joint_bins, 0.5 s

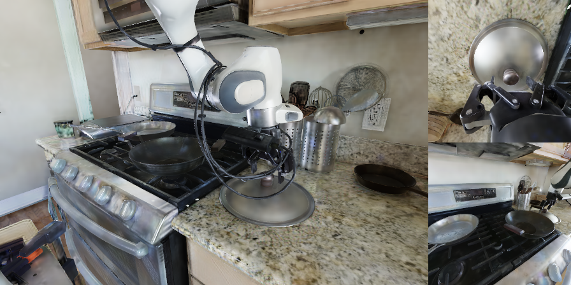R joints -14 26 -2 -121 7 156 -15, 594 -178 62, 16 -2 -99, 12 99 0, 86. Camera 69 -421 359, 73 61 -32, 63 -77 -2

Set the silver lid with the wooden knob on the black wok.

128 128 128 128 128 128 128 39
